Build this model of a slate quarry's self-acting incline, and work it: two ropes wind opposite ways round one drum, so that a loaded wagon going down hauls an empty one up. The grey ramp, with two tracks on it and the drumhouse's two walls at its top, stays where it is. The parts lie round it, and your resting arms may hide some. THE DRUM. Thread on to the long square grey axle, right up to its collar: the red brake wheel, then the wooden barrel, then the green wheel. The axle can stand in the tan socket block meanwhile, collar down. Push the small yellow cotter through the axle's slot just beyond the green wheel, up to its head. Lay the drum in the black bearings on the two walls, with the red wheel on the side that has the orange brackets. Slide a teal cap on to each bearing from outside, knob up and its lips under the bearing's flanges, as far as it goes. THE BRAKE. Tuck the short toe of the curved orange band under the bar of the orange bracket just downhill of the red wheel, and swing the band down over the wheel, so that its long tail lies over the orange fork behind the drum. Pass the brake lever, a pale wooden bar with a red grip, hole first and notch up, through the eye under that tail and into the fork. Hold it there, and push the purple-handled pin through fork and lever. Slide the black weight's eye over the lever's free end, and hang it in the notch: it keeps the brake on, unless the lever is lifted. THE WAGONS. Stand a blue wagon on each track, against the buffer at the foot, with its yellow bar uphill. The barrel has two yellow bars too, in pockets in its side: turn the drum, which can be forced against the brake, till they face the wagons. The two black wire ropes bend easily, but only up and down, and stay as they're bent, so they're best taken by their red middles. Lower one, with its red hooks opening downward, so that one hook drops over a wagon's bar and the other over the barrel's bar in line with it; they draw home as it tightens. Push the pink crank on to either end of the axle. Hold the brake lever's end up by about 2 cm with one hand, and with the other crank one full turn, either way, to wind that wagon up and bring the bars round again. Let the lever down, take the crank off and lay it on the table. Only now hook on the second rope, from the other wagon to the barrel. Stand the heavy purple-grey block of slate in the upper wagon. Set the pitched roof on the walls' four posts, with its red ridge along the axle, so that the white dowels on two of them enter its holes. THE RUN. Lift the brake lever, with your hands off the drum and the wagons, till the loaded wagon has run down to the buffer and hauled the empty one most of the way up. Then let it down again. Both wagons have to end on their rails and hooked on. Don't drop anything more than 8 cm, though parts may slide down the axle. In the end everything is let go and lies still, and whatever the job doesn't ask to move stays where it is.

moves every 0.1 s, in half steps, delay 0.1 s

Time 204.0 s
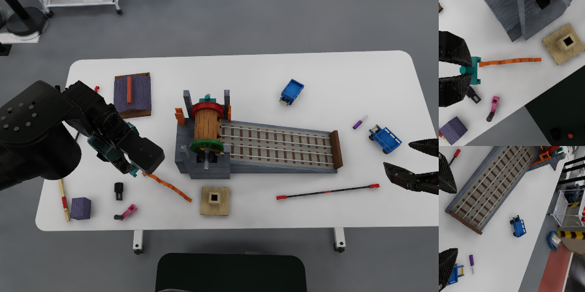C566 R592659315459567561583500556075e625555213 L444668312499600497440497420012e381591259

L547476491504524494490
L547476491506526494490
L559472490508532495490
L546478495506522496490
L546480499506524496490
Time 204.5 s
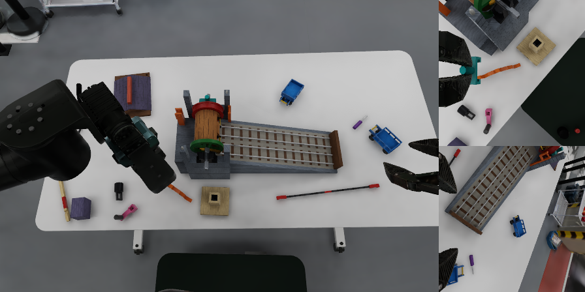C566 R592659315459567561583500556075e625555213 L458662309503600501422503437012e383589263

L558476496508534495490
L542480499508522497490
L542484503510522499490
L558482502512532497490
L568484507514538499490
